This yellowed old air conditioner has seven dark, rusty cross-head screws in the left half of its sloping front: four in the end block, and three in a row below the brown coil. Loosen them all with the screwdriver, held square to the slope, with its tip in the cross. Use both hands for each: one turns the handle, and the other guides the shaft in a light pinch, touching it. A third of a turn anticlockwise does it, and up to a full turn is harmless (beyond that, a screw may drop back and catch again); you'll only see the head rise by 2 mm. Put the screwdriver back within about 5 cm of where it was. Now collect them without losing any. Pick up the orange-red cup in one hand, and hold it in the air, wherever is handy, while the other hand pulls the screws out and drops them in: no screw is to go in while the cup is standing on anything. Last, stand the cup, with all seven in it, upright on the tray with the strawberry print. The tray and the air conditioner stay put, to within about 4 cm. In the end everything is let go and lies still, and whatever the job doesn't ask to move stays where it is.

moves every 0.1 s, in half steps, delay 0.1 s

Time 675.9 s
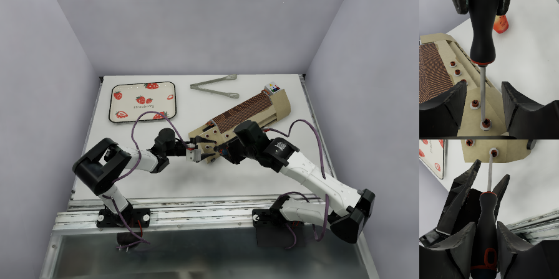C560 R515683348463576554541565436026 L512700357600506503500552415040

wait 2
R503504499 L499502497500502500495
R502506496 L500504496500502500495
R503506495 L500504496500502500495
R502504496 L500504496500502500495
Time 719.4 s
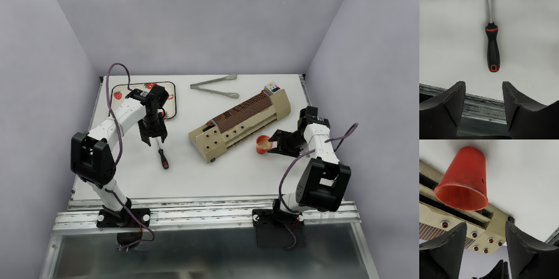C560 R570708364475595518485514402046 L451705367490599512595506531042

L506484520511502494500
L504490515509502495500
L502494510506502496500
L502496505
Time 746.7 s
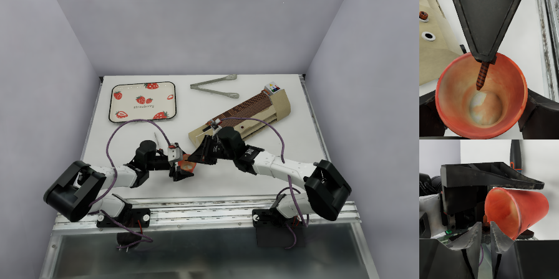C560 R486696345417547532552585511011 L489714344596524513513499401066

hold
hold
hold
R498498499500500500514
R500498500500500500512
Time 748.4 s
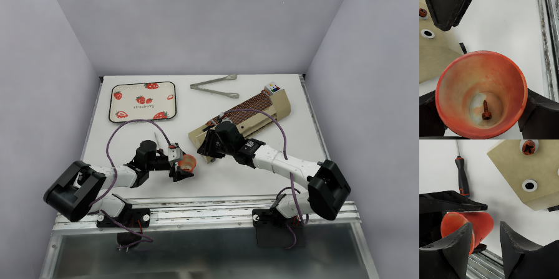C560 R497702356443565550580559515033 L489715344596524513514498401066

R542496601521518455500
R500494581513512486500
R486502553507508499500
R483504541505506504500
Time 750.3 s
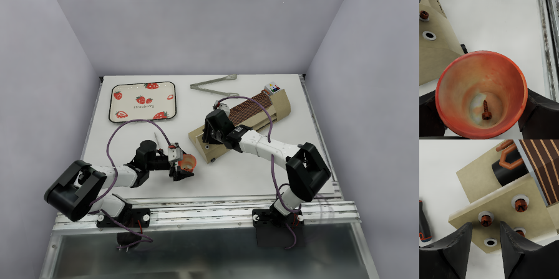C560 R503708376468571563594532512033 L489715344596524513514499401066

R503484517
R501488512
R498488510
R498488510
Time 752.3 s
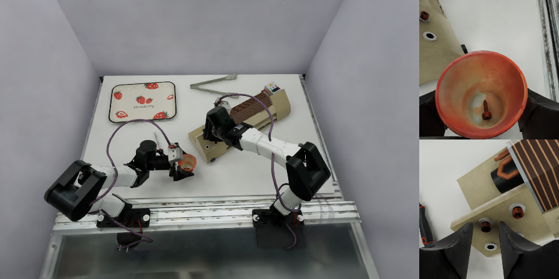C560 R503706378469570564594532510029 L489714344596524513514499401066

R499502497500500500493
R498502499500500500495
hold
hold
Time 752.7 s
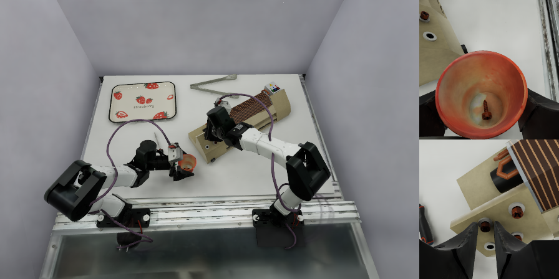C560 R503706378469570564594532510020 L489714344596524513514499401066

hold
R499502497500500500480
R498502499500500500480
R498502499499500502488
R500502500500500500489
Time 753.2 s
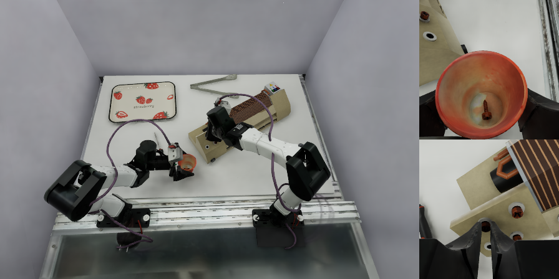C560 R504706378469570564594532510011 L489714344596524513514499401066

R500502500500500500489
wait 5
R507504494496500498490
R512504488495500496490
R520500476492500494490
R527494466491500491490
R527480466492500494490
R526468463495500496490
R523460469498500499490
R518462475500500500490
R502470481500498504490
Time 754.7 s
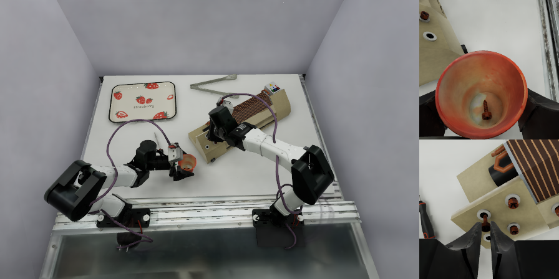C560 R505703376469571564594532509011 L489714344596524513514499401066

R489474482498496510490
R457452456491486538490
R427430429483478565490
R400394392479466598490
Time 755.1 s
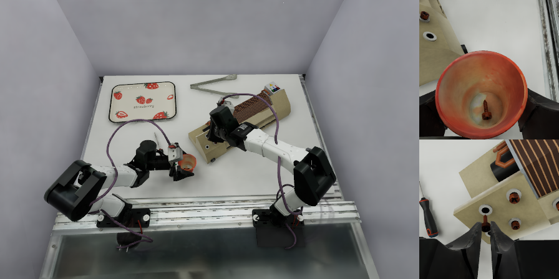C560 R505702375468571563594534509011 L489714344596524513514499401066

R383368367476456619490
R385378363476452614490
R389392369478452604490
R419458399482462569490
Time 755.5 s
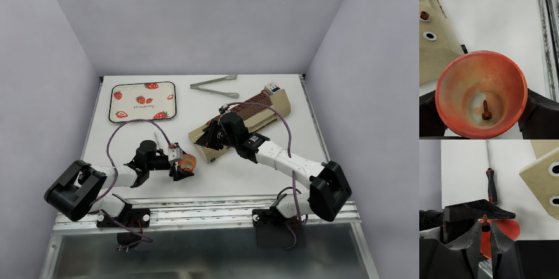C560 R492689358429551548564576514011 L489714344596524513514499401066

R449514419483472536490
R480544447488484508490
R499562464489490490490
R503544475493494490490
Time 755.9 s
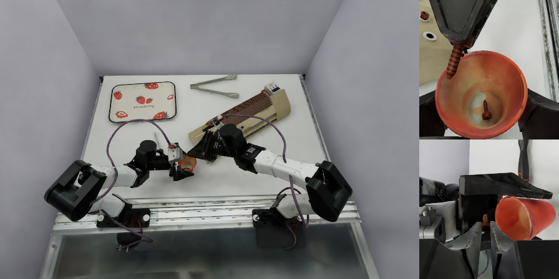C560 R485693348417543536549586512011 L489714344596524513514499401066

R502524481496494494490
R500512480499494497490
R501510483498494499490
R501508483498494499490
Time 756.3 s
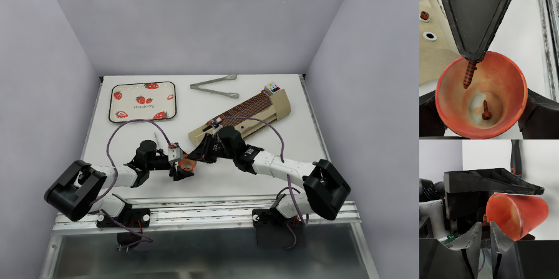C560 R486696347418545535551585511011 L489714344596524513514499401066

R501508483498494499490
R499504484500494500490
R499500488
R499498493
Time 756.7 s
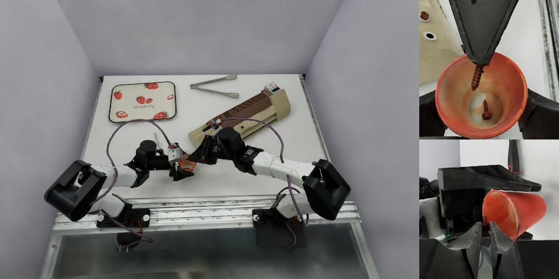C560 R486698346418546534552585510011 L489714344596524513514499401066

R499496497
R499494497
R501494498
R500494500
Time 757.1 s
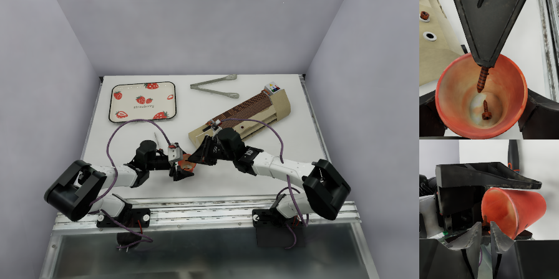C560 R486698345418547533552585511011 L489714344596524513514499401066

R500496500
R500494500
R499496502
R499496502
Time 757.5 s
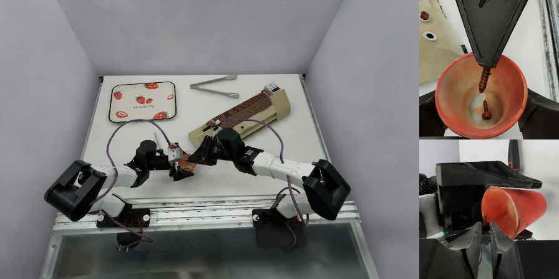C560 R486698345417546532552585511011 L489714344596524513514499401066

hold
hold
R499498502500500500514
R499498502500500500512
R499498502500500500510
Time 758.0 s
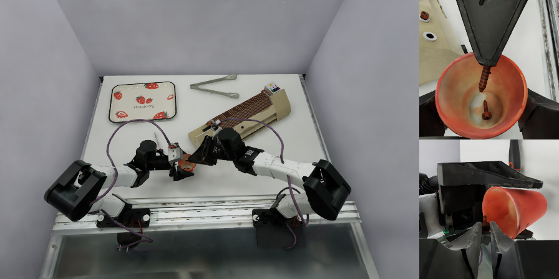C560 R486698345417546532552585511017 L489714344596524513514499401066

hold
hold
hold
R507506503501502494512
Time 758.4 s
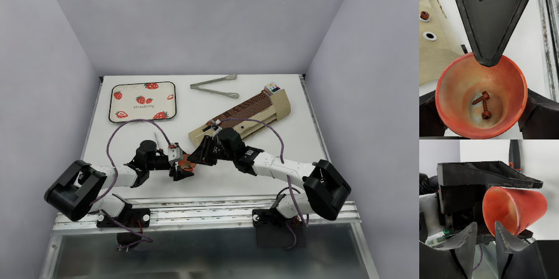C560 R486698345417546532552585511022 L489714344596524513514499401066

R515516505503502488512
R547528528519510465509
R578538549532516444500
R617530580546526424500
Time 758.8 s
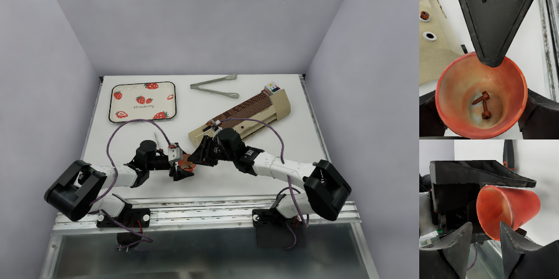C560 R488699345420549534556581515033 L489715344596524513514499401066

R646530603552534412500
R659536609543540407500
R656538601530540410500
R618536588518534431500
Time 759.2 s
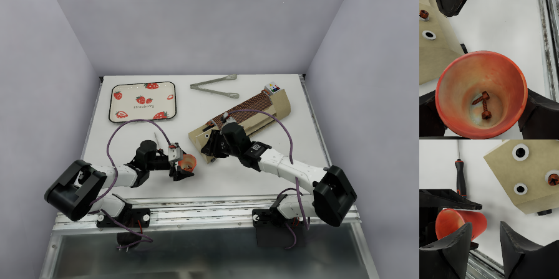C560 R503701358445562556582554522033 L489715344596524513514499401066

R582534580509530451500
R536536565503520475500
R504528557501514494500
R493522543500510500500 L501496503
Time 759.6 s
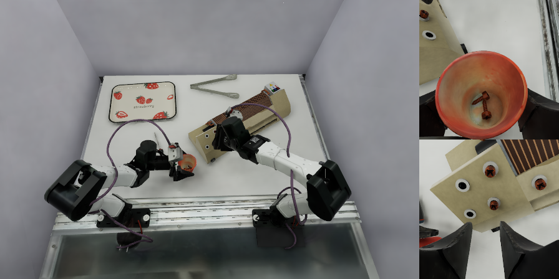C560 R513707368465568564593534515033 L489715344596524513514499401066

R492516541502508501500 L501496503
R494512532502508501500 L501498503
R498512528502506501500 L502498501
R502510521500506500500
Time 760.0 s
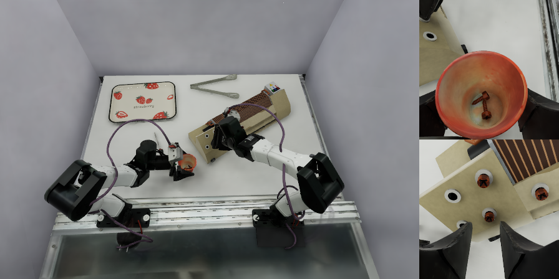C560 R512711371466569564593533513033 L489714345596524513514499401066

R505512518498506499500
R507512514497506497500
R506510511497506497500
R506506511499506497500
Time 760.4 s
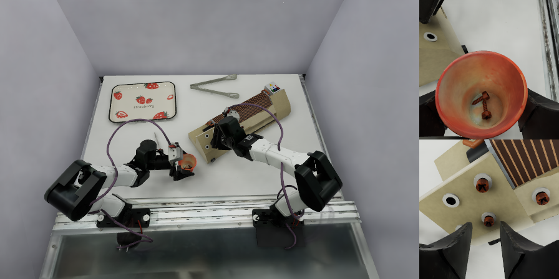C560 R512712372467569564593533513033 L489714345596524513514499401066

R506504511498506499500
R506502511498506499500
R506504511498506499500
R506502511
R505500509
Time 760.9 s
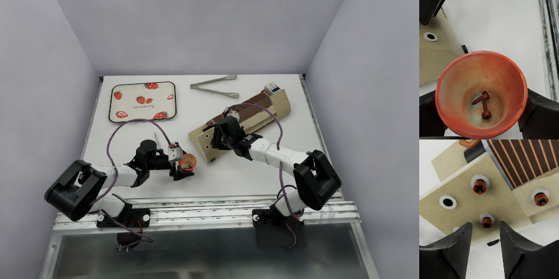C560 R512713372467570563594533512033 L490714345596524513514499401066

R502498505
hold
hold
R503502499
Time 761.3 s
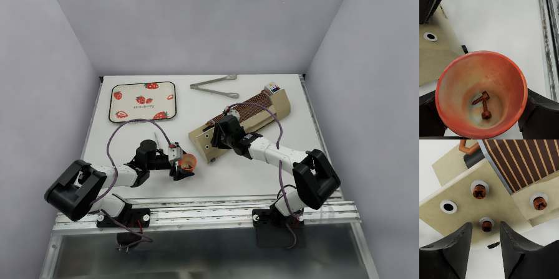C560 R512712373468570564594533511033 L490714345596524513514499401066

R503502499
R503502497
R503502497
R502502496
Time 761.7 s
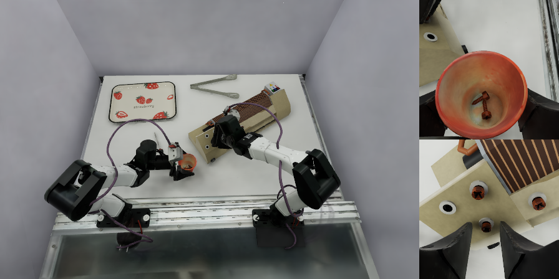C560 R512712374468570564594533510033 L490714345596524513514499401066

hold
hold
hold
hold
R500500500500500500466
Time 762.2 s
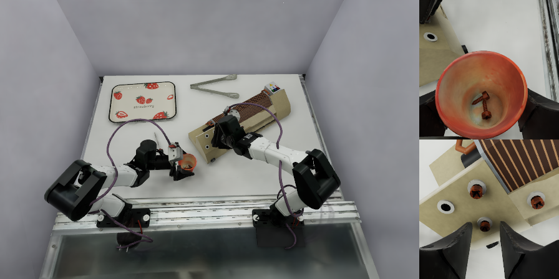C560 R513713373469570564594533510033 L490714345596524513514499401066

R500500500500500500466
R500500500500500500479
R505500498501500498490
R507500499501500498490
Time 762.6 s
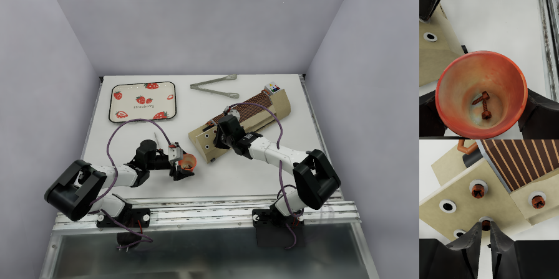C560 R512712373468570564594533510011 L490714345596524513514499401066

R505500498501500498490
R505500498
R503500497
R503500497
R505500498
R505500498
R505500498
R503500497
R505500498
R505500498
R505500498
R503502497
R503502499
R503504499
R504504500
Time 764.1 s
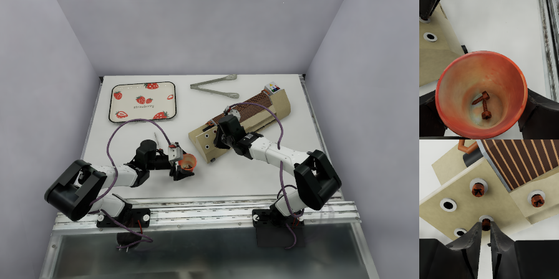C560 R512712373468570564594533510011 L490714345596524513514499401066

R504504502
R502504501
R502504501
R502504501
R502504501
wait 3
R502502501
hold
hold
R509504491495500496490
R516508483493500492490
R524500472491500491490
R531492461487500490490
R528480462491500491490
R523474469495500496490
